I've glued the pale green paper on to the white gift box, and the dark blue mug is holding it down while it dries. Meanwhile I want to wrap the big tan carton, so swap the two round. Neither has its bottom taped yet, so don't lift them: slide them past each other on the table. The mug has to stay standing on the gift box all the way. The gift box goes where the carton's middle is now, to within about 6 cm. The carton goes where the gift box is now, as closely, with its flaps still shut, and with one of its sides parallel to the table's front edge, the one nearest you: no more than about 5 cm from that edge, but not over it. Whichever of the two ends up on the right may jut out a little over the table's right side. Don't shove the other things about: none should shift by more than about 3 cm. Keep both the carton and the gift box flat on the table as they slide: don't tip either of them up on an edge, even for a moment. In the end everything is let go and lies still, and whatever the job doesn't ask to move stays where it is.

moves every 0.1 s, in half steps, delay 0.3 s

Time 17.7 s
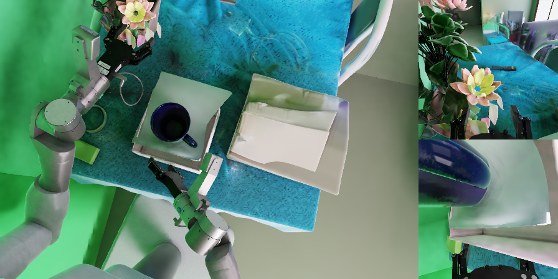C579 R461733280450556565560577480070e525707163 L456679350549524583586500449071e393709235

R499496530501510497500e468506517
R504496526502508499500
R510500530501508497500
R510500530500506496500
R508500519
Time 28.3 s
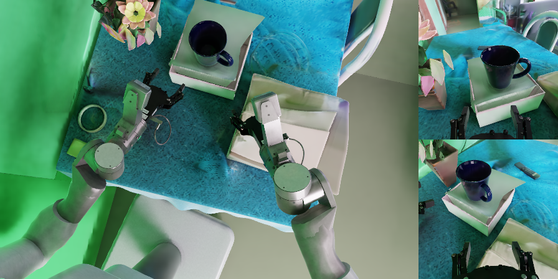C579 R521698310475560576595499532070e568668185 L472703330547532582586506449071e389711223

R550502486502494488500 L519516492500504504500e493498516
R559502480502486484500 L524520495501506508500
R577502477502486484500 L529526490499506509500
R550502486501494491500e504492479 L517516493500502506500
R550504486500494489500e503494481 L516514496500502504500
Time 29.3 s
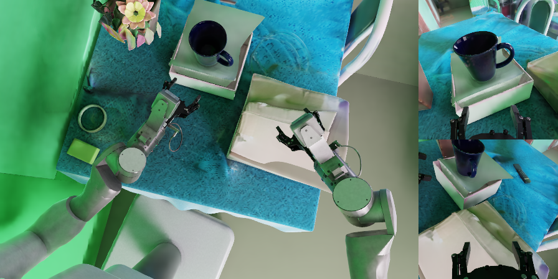C579 R551698301472562573579473554070e574656172 L483713326547539579581515444071e391710227

R579502476501488482500 L520516496494502496500e505498511
R548502485500494489500 L511508500
R547500487503494490500 L512510497496500500500
R560502482503486486500 L517514495494500496500
R579504476502486484500 L520516496493502494500
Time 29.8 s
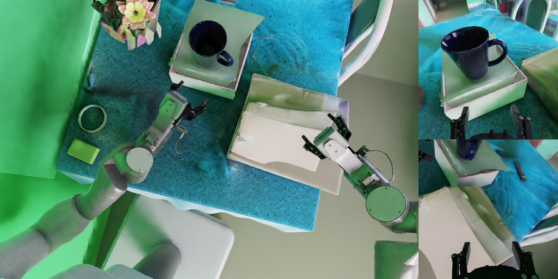C579 R564698297473564572571463560070e575653169 L486716326548541577581512443071e393710228

R549502487501494491500 L512512497e500498511
R549502487503494490500 L511510500495500498500
R558502483503486486500 L517514499495500498500
R573502479502488484500 L520516496493500494500
R567506484505482481500 L524520496491500493500
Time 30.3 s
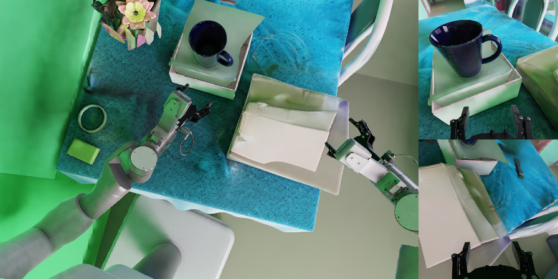C579 R576698294472565570560455566070e575652169 L490719325550543575581507442071e395710228

R562516483505478476500e498512520 L527524498489502494500e511498515
R555536486503484481500 L527524498489502494500e508496519
R546550490504488488500 L523520499491500495500
R531544492501494493500 L517516499493500494500
R514554497500496496500 L517514499493500494500
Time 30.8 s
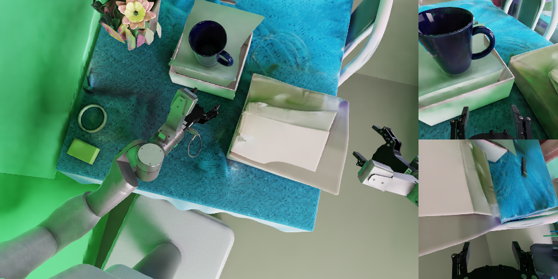C579 R594701289472567568536442573070e574653173 L496725324553547570581497441071e398710230

R503568501501492493500 L520518501491500495500e505496517
R497568499498494494500 L521514498491502495500e502496521
R494566500498496496500 L516514502495502498500
R490570502501494493500 L519518499493500494500
R487566501500494494500 L520516496491500495500
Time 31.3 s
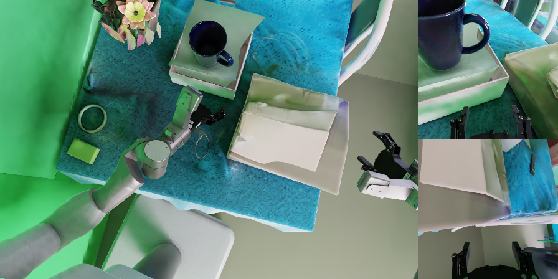C579 R598713288473568568527438573070e573657177 L501729323556549567580489441071e400710232

R487558501498494496500 L516516498492500497500e501496519
R490552502501494497500 L515512500494500496500e496494523
R491548499499496498500 L512512502497502497500
R495536498 L509508501
R486518503 L514504498
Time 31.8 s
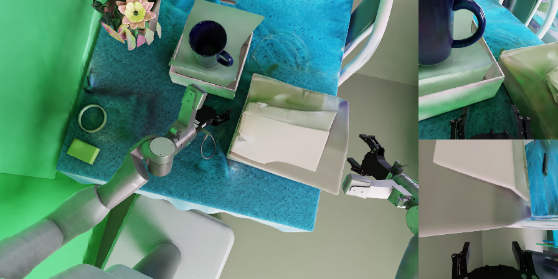C579 R596728289473569567519435574070e571661181 L505733323558551563579482442071e402709234

R481508506 L519500494
R478502505 L521498494e505494517
R489502500 L512500497e496494521
R489504500 L508498499
R487504501 L512500497
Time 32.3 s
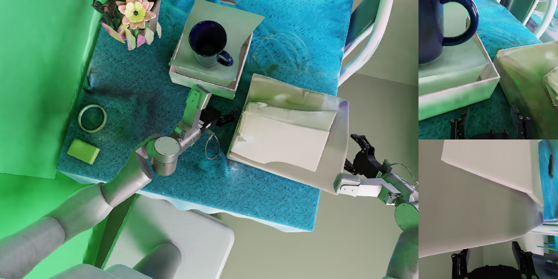C579 R593732291473569567518436574070e570663183 L509734322559551562579480442071e403708236

R485504500 L516500496
R486504502 L516500496
R486504502 L515498494e499494518
R486502502 L514498492e497494519
R487502501 L511496491
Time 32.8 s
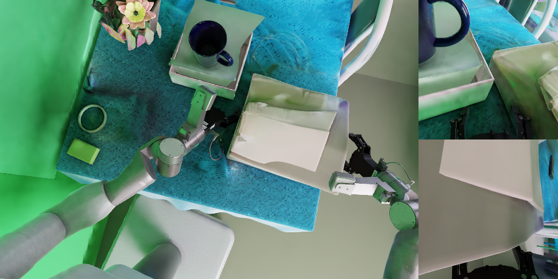C579 R591732291473569567519436574070e571663181 L511734322558551563579481442070e404708239

R487502501 L510498492
R487502501 L510498492
R487502501 L510498492
R487502501 L510498492
R487502501 L510498492
R487502501 L510498492
R484502502 L515498489
R478502505 L519498488
R475504491501494502500 L514498471496506502500
R469502478503492501500 L507498454494508502500
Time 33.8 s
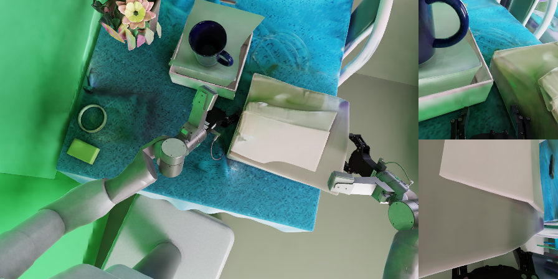C579 R591733291474570567519436574070e571663180 L511734322558551563580481442070e403707241

R467502466501490502500 L502498436493512503500e475504497
R465502462501488502500 L502498430493514503500e471502497
R465500462502488504500 L501496428493514503500
R465500462502490504500 L501496428493514503500
R463498463502490504500 L499496429491514504500
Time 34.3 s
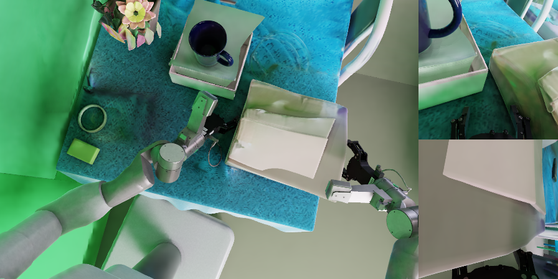C579 R589733285473570566516436575070e572662175 L509735316557556560579483441069e401707240

R461498464502490504500 L497496430491516504500
R457498468502492504500 L492494432491512504500
R454498473502492504500 L488496440490508502500
R462498485502492504500 L497496456491506499500
R458496498502494506500 L493496473490500497500
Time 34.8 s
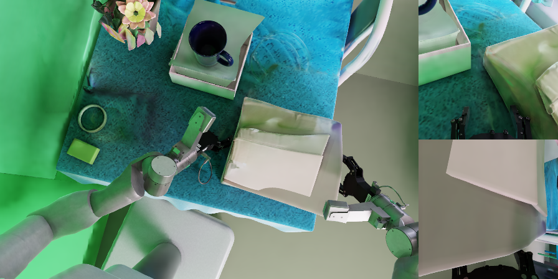C579 R585733275469571564511436576070e573659166 L505735302558563552575485435069e395709236

R454496504502496506500 L487496479490496497500e490502491
R455496506502496506500 L489496483492496497500e489500494
R457496505504496505500 L492496486494498496500
R464496506504496505500 L501496487494500496500
R464496508502496504500 L500494489497500497500
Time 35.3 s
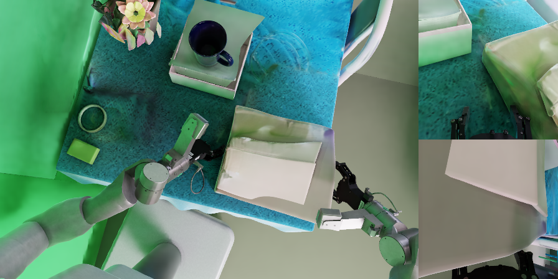C579 R580734271468571563509437577070e573657162 L499735296556568548576482437069e392709232

R464496508 L498496490495498498500
R461496510502496506500 L496496491494498496500
R463496509502496506500 L496496491494498496500e492498501
R464496508502496506500 L498496490494498496500e492498506
R468496507502496506500 L505496491
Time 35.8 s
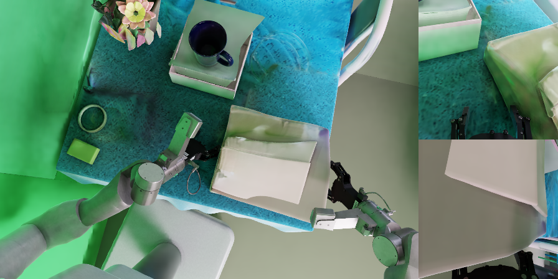C579 R577734272468571563509436576071e573656160 L496736296554569548578480441069e391710231

R473496507502496506500 L510494492
R474496506502496506500 L510494492
R474496506502496504500 L510494492
R474496506502496504500 L510494492
R474496506502496506500 L511496491
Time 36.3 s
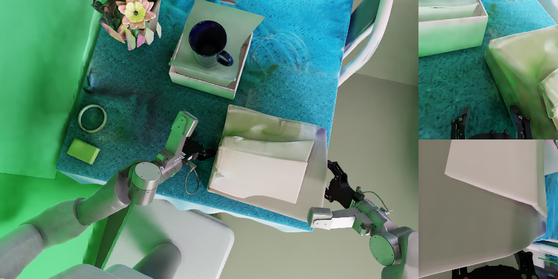C579 R575734272468571563509436577071e573656160 L494736296553570548579478443069e390710231

R476496505502496506500 L511496491
R476496505502496506500 L511494491
R461498510502494506500 L480494499494494496500
R445500514502494506500 L452492509490486496500
R440500516502494504500 L440492516490482496500
R444502512502494504500 L434494518490480497500
R450502510 L430496518490478497500
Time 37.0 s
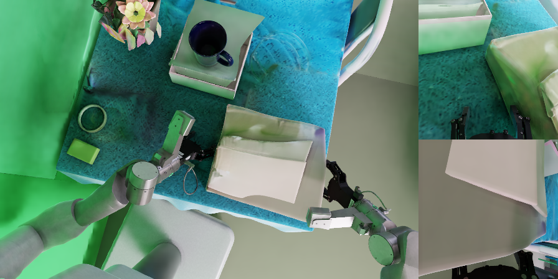C579 R572733273467570563509436576071e573656161 L490735296552571548581475448069e388710228

R448502510 L428496521490478496500
R455502507501494502500 L451498513492486497500
R455502507501494502500 L450498514493486499500
R454502508 L438496517490482497500e486498486
R444500510500494504500 L428494521490478496500e487498484
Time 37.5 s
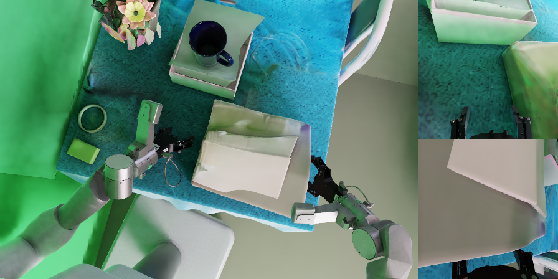C579 R564734275466570562508436576071e573657161 L475734300547573550588469463070e385710222

R455500506500494504500 L449496517493484499500
R453500506 L453494522495484498500
R445502509 L447486528496478495500
R443502508502494504500 L447488530498478496500
R438502508502494504500 L474478541512482497500
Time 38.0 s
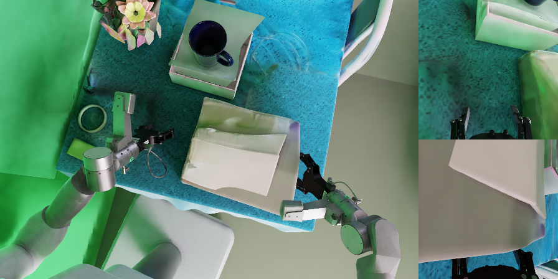C579 R557734278465570562507436576071e573658162 L461733305541576550591464480070e383710218

R435502509 L490466556525480498500
R441500505 L501476534519488499500
R441500505 L505478533516490498500
R440502507 L502468553525484498500
R444502506 L504476537519488499500
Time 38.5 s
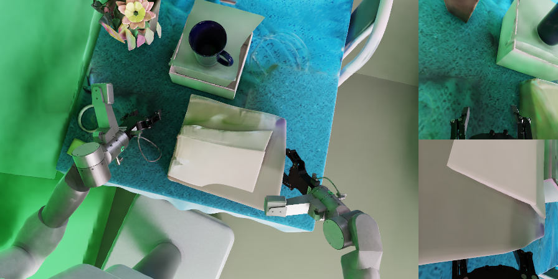C579 R546733280463570562505435576071e573660164 L453727315532569565593463493070e383710218

R440502505 L507480532519488499500e517502504
R438502508 L504470548527482498500e520504507
R419500509 L510470546526486506500
R417500508 L510474541524492516500
R421502508e490530517 L512476534522496523500
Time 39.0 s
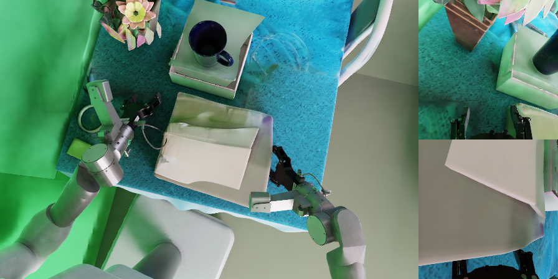C579 R538734283465570562506435576071e572662166 L453720326523554581593463498070e385710220

R423502508e488532518 L510478530519500531500
R425500507 L512482523517500532500
R435498505 L508484519515500526500
R445498503 L507492512512502519500
R462500498 L503494507506500510500e510502498
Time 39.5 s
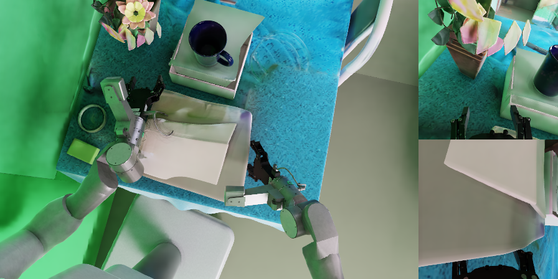C579 R523734286464570562506435576071e570667170 L454713336509539592598482498070e389710228

R465500499 L504498505504500509500e515504494
R467502498 L503500503503500507500
R464500497 L502498504503500507500
R467500498 L502496506505500507500
R467500498 L502496506505500507500
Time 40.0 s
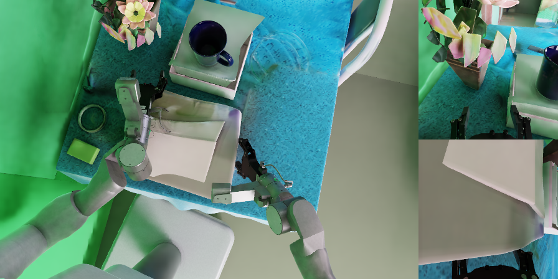C579 R516734288464570562506435576071e569669173 L455711338504532595600496497070e391710231

R467500498 L502498504502500506500
R467500498 L502496504502500506500
R474500495 Le508502493
R479500496 Le507502491
R482500494 L499504498
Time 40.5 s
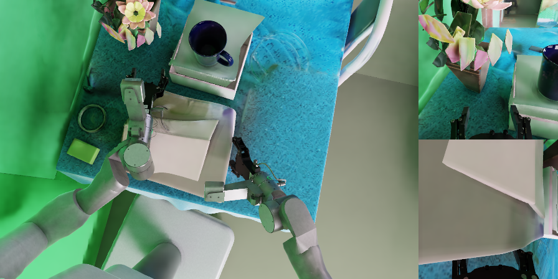C579 R512734289464570562506435576071e568671175 L456710339503530595600501497070e391709232

R485500495
R485500495
R485500495
R487500495
R487500495
R488500496
R492502497
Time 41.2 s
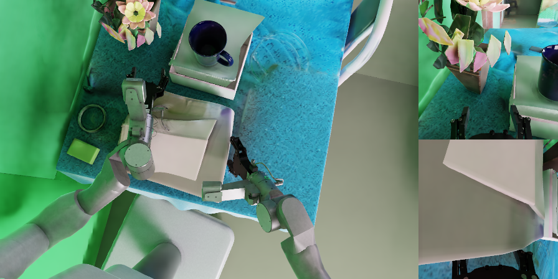C579 R510734289463569562506435576071e568671175 L456710339502529596600503497070e392710231

R492502497
R492502497
R494502496
R487502501498496501500 L498500505502500504500
R481502508498492501500 L495498509502500506500
R479500511500492500500 L494496511501500508500
R482500514500494500500 L495494513502500510500
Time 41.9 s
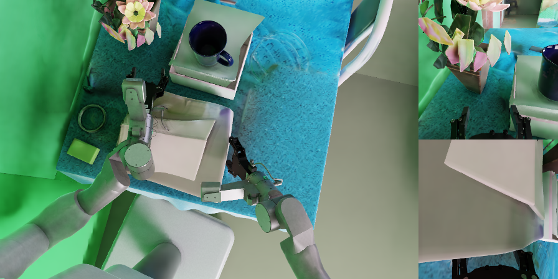C579 R509734289462569561505435576071e568672176 L456710339502529596600504497070e392710232

R484500513 L493494516502500510500
R486498512500496500500 L492494516503500512500
R492498507 L490494517503500514500
R495500504 L490494519503500514500e506498508
R521494509500508506500 L491496521503500514500e508498510
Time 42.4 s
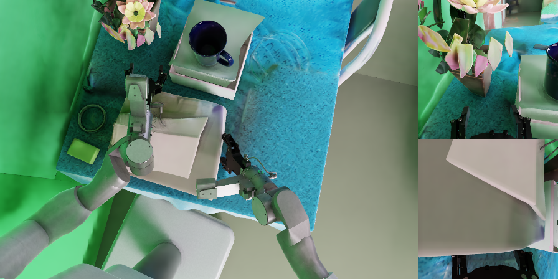C579 R505734291459570559501436577070e566673180 L454710343499528596599512497070e392709234

R543490515500516511500 L493502520501498513500
R561488527500522511500 L494502522502498514500
R567492533498524512500 L496502521502500514500
R560494540498528516500 L498506520498504512500
R550496544499534518500 L499506518493506509500
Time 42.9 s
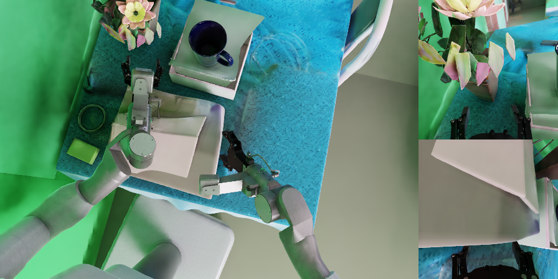C579 R509732294458567562511437576070e566673180 L452710347495526596597525498070e392708237

R541498548499534520500 L499508518490506508500
R538498551498534520500 L501508517492506507500
R543496552498534520500 L501510517492504507500
R541494552498532520500 L501514517492504506500
R543498552498534520500 L503514518492506506500
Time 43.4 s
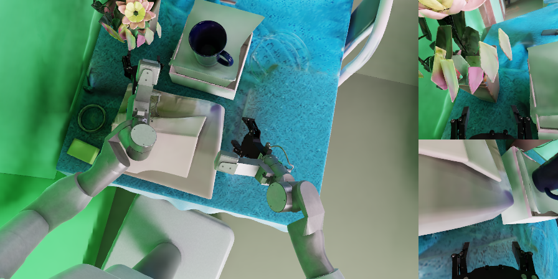C579 R518731304464562570539442571070e564676181 L452712351497531595594533492070e392707241

R542496554498534520500 L502514516492506507500
R540498551498534520500 L502514516492504507500
R543496552498534520500e468528526 L504516516492506507500
R539498549498534520500 L505516517492506506500
R536498546498534522500 L502514516492504506500
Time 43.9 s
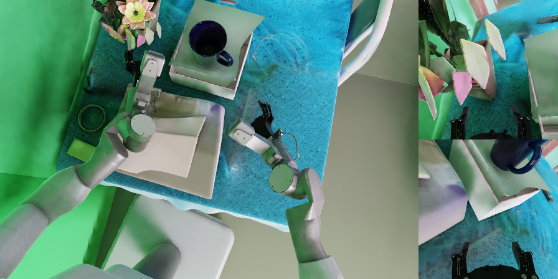C579 R526729317474557578568454557070e559681187 L453716355499538592591538485070e392705245

R528500542498530520500 L504514516492504507500
R527500541497530519500 L504514516492506507500
R519502553498528516500 L504514516493506505500
R514502561499522513500 L502510514495504504500
R508500542499514509500 L501508508495502504500
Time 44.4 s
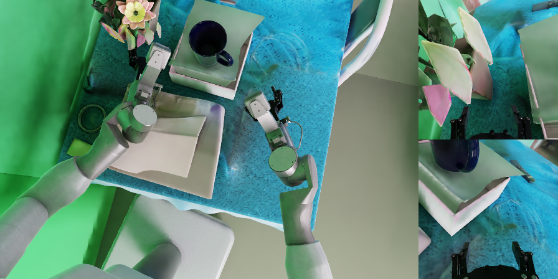C579 R533728329486555582589470535070e551687194 L454721358501546589588541478070e392703250

R510500535499514507500 L501506508497502503500
R507506534497516510500 L503506507497504503500
R503504533499514509500 L501506508
R498502520500508504500 L508502503
R493500509 L514500498
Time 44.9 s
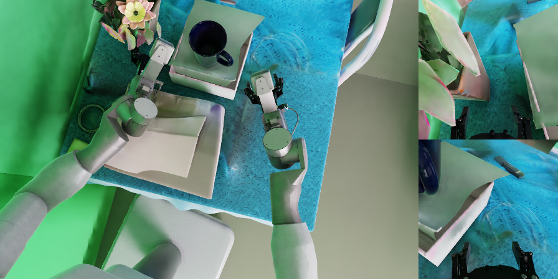C579 R534729340493554584596480521070e543688204 L454724361502550587586543473070e393701253

R493500505 L516498496
L508496499
R501502502 L508496499e500494511
R497502503 L510498498e501492513
R493502503 L511496500
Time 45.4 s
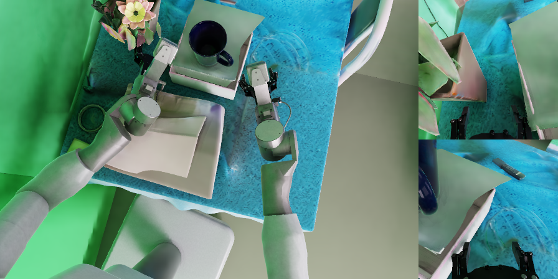C579 R531729345495554584597483517070e538689208 L457725361503550586585544472070e394701254

R488502503 L514498498
R490502502 L516498496
R490502502 L516498496
R490502502 L516498496
R491502499 L516498496
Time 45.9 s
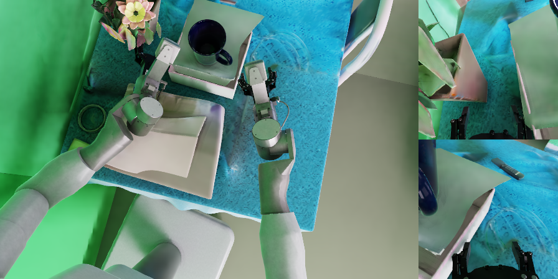C579 R530729345496554584597482515070e537689209 L457724361501550587585545473070e394700255

R491502499 L517498495
R491502499 L517498495
R491502499 L517500493
R491502499 L517500493
R507502495498502501500 L539500490497508497500
R521502489498504501500 L564502487494512496500
R543504483499506503500 L586502484493518494500
R550504480500506504500 L594504481493520492500
R552502479500506504500 L593504479493520492500
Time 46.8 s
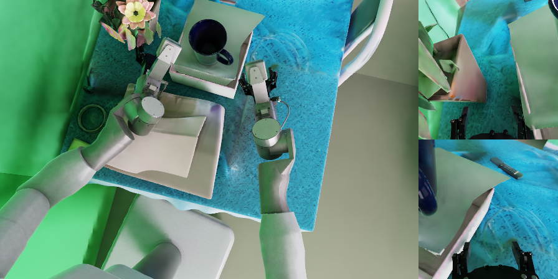C579 R532729345498554584597482514069e538689209 L459725361502550586585545472070e395700255

R550502480502506504500 L591502480493520492500
R552502479501506502500 L591502480491520493500
R552502479499506503500 L591502480491520493500
R552502479500506504500 L591500480493520494500
R552502479502506504500 L591500480493520494500
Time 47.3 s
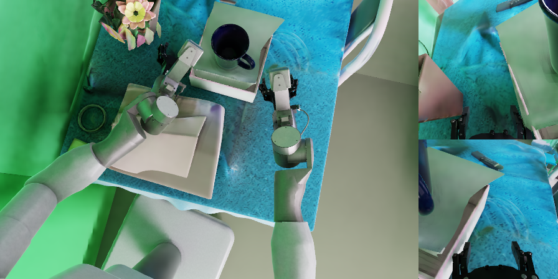C579 R547730340504554584598483506069e542689204 L475726359514555582581541459069e401697259

R553502481502508504500 L590498478493518494500
R553502481500508504500 L587496475496514495500
R551502481499506503500 L586496473498512494500
R548502480499506503500 L583496475498512494500e538478513
R544502480500506504500 L581496476498512494500e534476514
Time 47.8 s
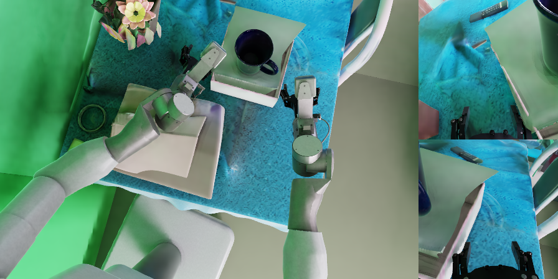C579 R563730335510554584599484499069e546688199 L492727356524559577576538447069e409693263

R542504481502506504500 L578492475500512496500
R542504476502506504500 L576494469498512496500
R540504471500506504500 L576494464498512496500
R535504464500508504500 L571494458498514494500
R531504459500508504500e500514468 L567494453498514494500
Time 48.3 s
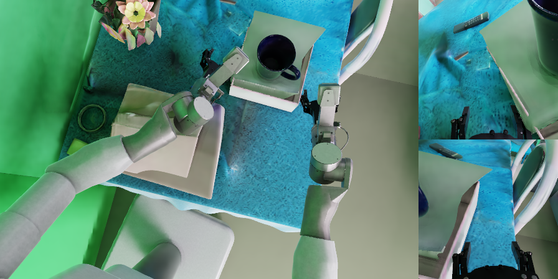C579 R577730330516553583598485491069e549688196 L507727353529559575573537443068e417689265

R523504456e505512464 L559494448498514496500
R520504453497500503500 L558492442499514498500e511494500
R512504450494498502500 L550492436497514499500e503498501
R507504448495498504500 L544492432497516499500
R495506446495496504500 L532492431499514498500
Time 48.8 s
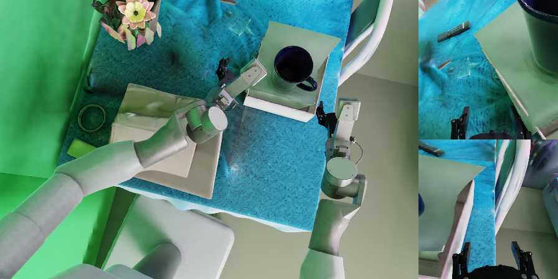C579 R587730320521554582598486484069e552689188 L518728345535560572569536437068e422688263

R489504446495496504500 L526492431499512498500
R484504446495498504500 L521494431497512497500
R482504445497498503500 L519494430497514497500e480508499
R482504445497496503500 L519492430498514496500e480506504
R482504447495496504500 L519492430499514498500
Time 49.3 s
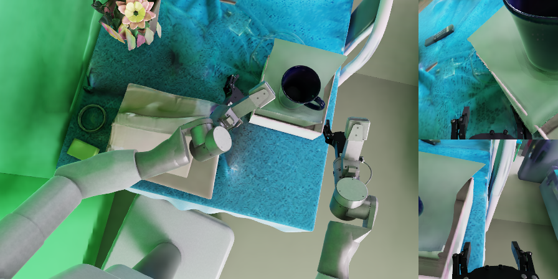C579 R591731306521557579598486484069e555689176 L522728332539561569562538431068e420690262

R485504467497498503500 L518492449499510498500
R482504473498498505500 L517494456497508497500
R479504470498496505500 L516494455497508497500
R483504470 L517494452497508497500e493496509
R484504481 L516494461498508496500e493490516
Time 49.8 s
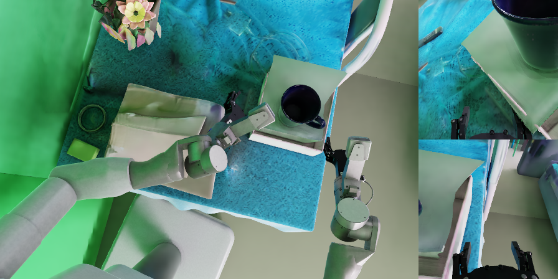C579 R590731294521560578598487484068e556688164 L522728320543562566557538427068e416692261

R482504483 L517492467498508496500
R482504483497498503500 L515494468498506496500
R483504485 L517494467498506496500
R481504486498496505500 L516494470497506497500e498490512
R481504486498496505500 L516494470497508497500e498488516
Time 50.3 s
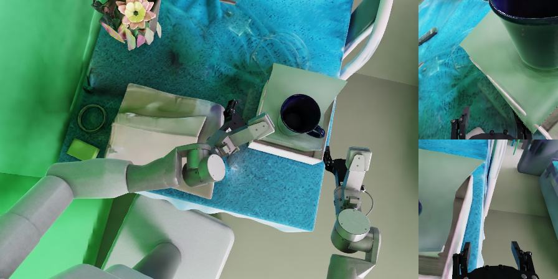C579 R589731288521560577598487484068e557686158 L522728314544562564554538425068e414692262

R481504486500496504500e495504487 L516492470499508498500
R482504492e493506492 L515494474498506496500
R484504498 L516494481498504496500
R484504502 L515494483e503492507
R484504502 L515494483e503492507
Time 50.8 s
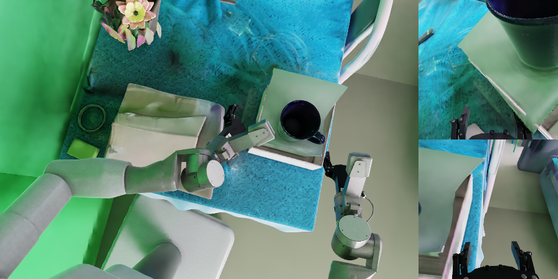C579 R589731284520561576598487484068e557686155 L522728310545563563552539424068e413691263

R482504503 L515494485498504496500
R482504503 L515494485497504497500
R484504502 L515494485496504495500
R484504502 L515494485498504494500
R482504503 L514494486498504496500
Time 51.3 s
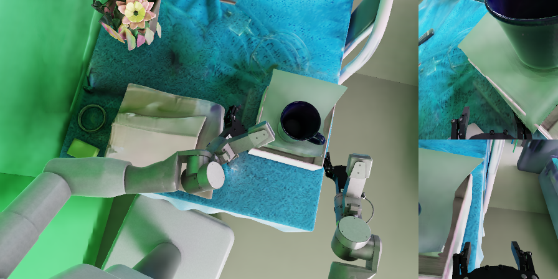C579 R589731284521561576598487484068e556686155 L522728310545562564552539424068e413691264

R482504503 L514494486
R482504503 L515494485
R499502498 L498492490
R517500495 L481492497
R535494490 L474486504498502494500
R549486487 L467484514498498496500
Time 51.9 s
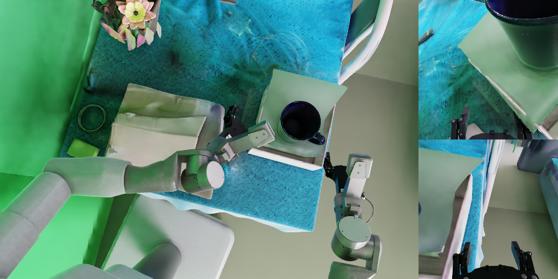C579 R589731284520561577598488484068e556686155 L522728310546562563552539424069e413691264

R546456490504504498500 L475456512500490489500
R540432492508504499500 L482430509499486481500e486500502
R535416490510502498500 L486414508497484477500e492500501
R534412488508504499500 L485404515502482478500
R533420491507504497500 L489416509500484478500
